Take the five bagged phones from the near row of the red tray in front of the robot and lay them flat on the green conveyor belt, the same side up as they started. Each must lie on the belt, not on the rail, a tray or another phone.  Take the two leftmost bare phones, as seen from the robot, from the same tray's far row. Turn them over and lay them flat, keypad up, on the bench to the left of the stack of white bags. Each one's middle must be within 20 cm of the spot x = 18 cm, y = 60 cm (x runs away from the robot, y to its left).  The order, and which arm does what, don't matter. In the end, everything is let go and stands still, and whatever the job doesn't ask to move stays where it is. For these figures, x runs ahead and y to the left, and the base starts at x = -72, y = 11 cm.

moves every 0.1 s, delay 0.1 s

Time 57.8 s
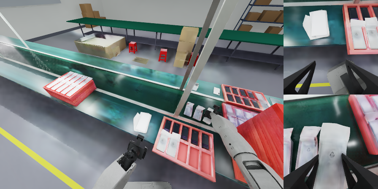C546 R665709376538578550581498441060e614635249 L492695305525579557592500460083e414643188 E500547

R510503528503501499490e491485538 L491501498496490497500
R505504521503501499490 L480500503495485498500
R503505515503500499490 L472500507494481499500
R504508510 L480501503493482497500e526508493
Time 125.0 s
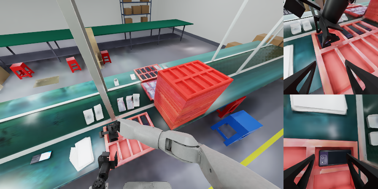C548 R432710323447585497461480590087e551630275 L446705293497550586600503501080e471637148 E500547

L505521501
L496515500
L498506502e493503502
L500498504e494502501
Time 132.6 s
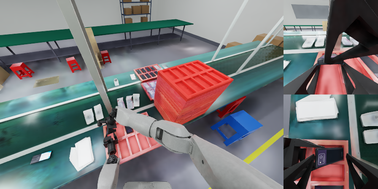C548 R429699333452586482462499593087e539619283 L433706329467511594594500534055e460653181 E500547

R501503499 L500498501
R500502499
R499501497 L501506499
R498500495 L501510496
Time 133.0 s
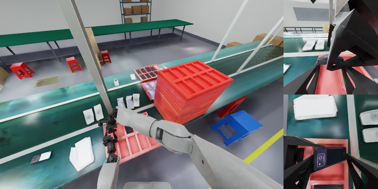C548 R430700335453586483463497593087e539619283 L433702331466508594594499534055e460653181 E500547

R498500496 L501509497
R498500498 L501507497
R498499499 L501506498
R498499499 L501505498
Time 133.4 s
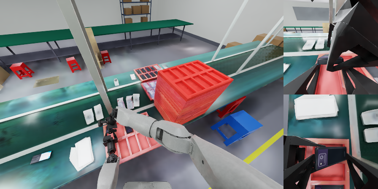C548 R430700334453587482462498593087e541619283 L433703331467508594594499534055e460653181 E500547

L500504498
L500503499
L500503499
L500503499
L500502499
L500502499
L500502499
L500502499
L500502499
R506494499
R512488497
R522483506 L499487499
R532483518 L497473499
R532482524 L489466495501506502490
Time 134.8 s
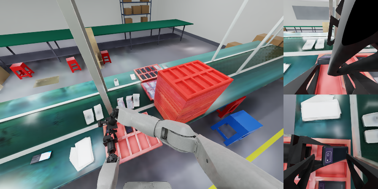C548 R434694332452585479461500592087e547619285 L434701331468512594595499533055e458652179 E500547

R531483525 L477466490503510503490
R523495518502501498500 L461477484502514505490
R517505511501501497500 L458485484502511506490
R506506501 L468491486501517506490
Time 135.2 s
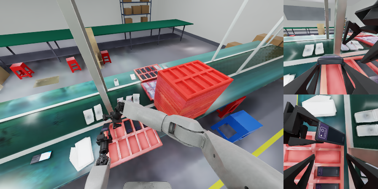C548 R442688340452586482462498592087e554617289 L424691328480509598598502520055e448650174 E500547

R498502497 L479493488501515504490
R502499487500501500500 L474494486501517504490
R503499488 L471494487501514504490
R509499483500502500500 L467492486502516505490
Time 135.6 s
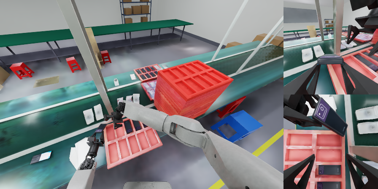C548 R442688337453586482463499593087e557618289 L416689324502508600600506497055e431645170 E500547

R511503493 L473493487501514504490
R516500485500503500500 L471493486501517505490
R511501491 L474494488501514504490
R512498479500502500500 L468493487501517505490
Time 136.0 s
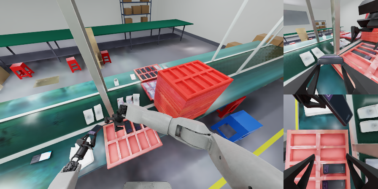C548 R447687331453587484465499594087e564621287 L404686319526507596596511473055e413637170 E500547

R510501489 L474494489501513504490
R511497483499502500500 L470493486501518506490
R509501493 L474494488501513504490
R511499487500503501500 L464492484501519505490
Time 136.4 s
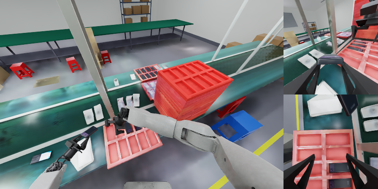C548 R449686325453587485468499595087e570623285 L395685314546509588587515453055e400630175 E500547

R508501493 L455489480502525506490
R506501494 L448490476502531508490
R504503501 L443486482502525514490
R502501502 L448485484502522518490e474483529
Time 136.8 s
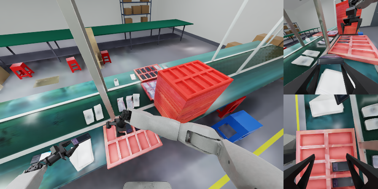C548 R452687323452586486470499595087e574625283 L382685303569513571568519429055e389623181 E500547

R501501502 L455490482499515524490e480481508
L463495483498508527490
L474502473496509529490
L472507463494510530490
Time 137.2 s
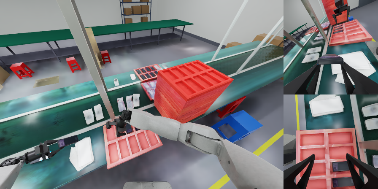C548 R452687323452587486470499595087e574625283 L365680298573539556544536418055e380614185 E500547

L471506462495509530490e498485471
L473505463495509531490e506493469
L475506466497508529490
L479512462495508527490
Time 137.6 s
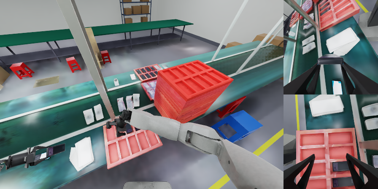C548 R452687323452587486470499595087e574625283 L351680286554571545516544412055e378607176 E500547

L478514464494507526490
L476511471495506525490e517510479
L481508481493498521490e518516485
L486509487490490518490
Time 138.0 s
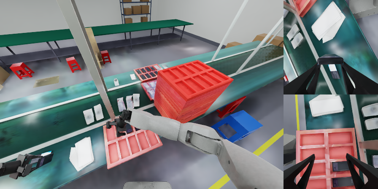C548 R452687323452587486470499595087e574625283 L338685272522592532493535406055e382607167 E500547

L488507494489487517490
L485505496489488519490e512518503
L482505496489487519490e513521507
L484507500490486518490
